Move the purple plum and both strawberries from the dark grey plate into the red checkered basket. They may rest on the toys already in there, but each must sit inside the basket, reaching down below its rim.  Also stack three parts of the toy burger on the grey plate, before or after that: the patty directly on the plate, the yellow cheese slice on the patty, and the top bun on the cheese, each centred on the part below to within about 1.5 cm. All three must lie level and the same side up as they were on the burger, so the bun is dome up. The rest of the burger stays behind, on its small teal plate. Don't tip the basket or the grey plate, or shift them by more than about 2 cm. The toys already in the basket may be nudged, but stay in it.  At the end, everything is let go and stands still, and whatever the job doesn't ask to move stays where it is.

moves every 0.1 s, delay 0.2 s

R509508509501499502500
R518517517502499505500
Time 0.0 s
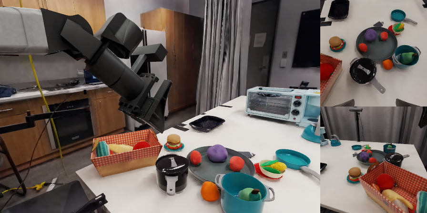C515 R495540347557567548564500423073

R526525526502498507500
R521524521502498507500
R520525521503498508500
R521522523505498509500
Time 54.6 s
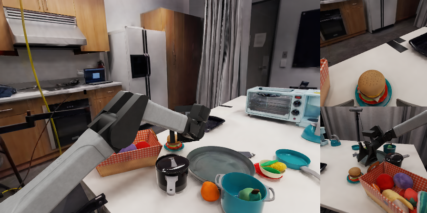C515 R519588425477532592597505523075

R497508499502497498500
R497508499502497498500
R497508499502497499500
R497507499502498499500
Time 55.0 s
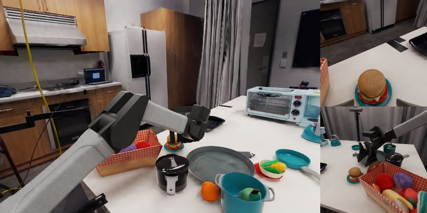C515 R519588425477532592597504523075

R498504499
hold
R501496501
R502495501
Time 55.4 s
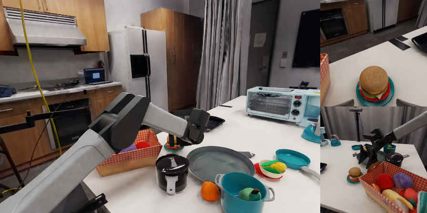C515 R517591425475531592597504525075

R501496500
R501497500
R501497500
R501497500
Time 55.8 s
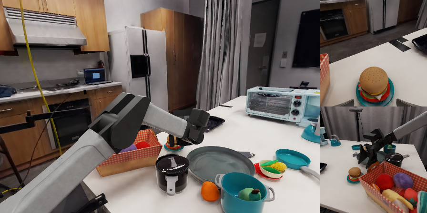C515 R518591425475531592597503525075

R501497500
R501497500
R500497500
R498500507500501500500
R496502513500503500500
R494504518500504500500
R492507521500505500500
R494508517499505501500
R497512514498505501500
R501515510498506502500
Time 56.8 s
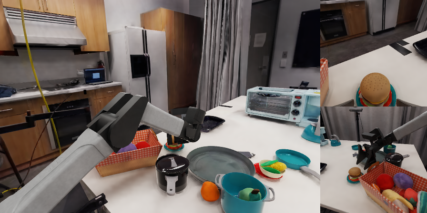C515 R515590430476529593597501525075

R503514507498506502500
R504511508499506501500
R503509509499506501500
R502509509499506501500
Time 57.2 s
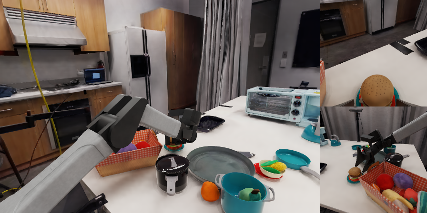C515 R514592432478530593598502522075

R501510508499505501500
R501511507499505501500
R502511506499504501500
R502512505499504502500
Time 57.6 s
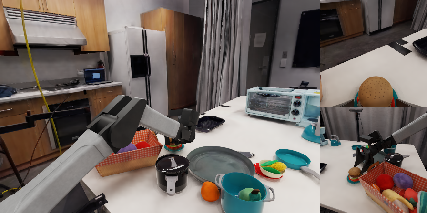C515 R514593434481530593598501520075

R501513505498504502500
R501510505498504502500
R501507505499504501500
R501504505499503501500
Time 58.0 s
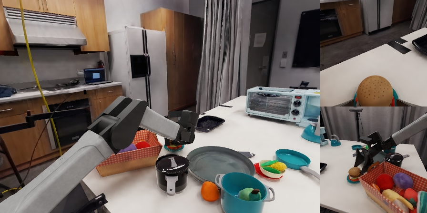C515 R514595434482530594598502518075

R501504504499503501500
R501505504499503501500
R501505503499503501500
R501504503
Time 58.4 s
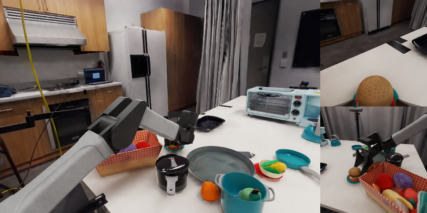C515 R514595434483531594598502518075

R501503502
R501501502
R502498501
R501497501
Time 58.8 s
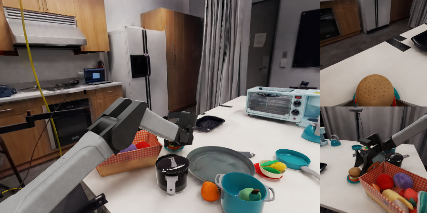C515 R514596435484532594599503516075

R501497501
hold
hold
hold
